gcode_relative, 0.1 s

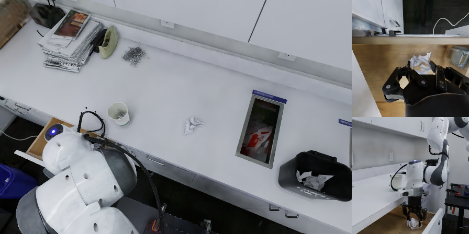R 317 536 -125, 1 0 -100, -100 4 -1, 67. Camera 220 33 867, 41 15 -90, 33 -95 -1

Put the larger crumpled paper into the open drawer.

G91 G1 X0.3 Y-0.2 Z1.9 A-0.1 B0.2 C0.0 S87.9
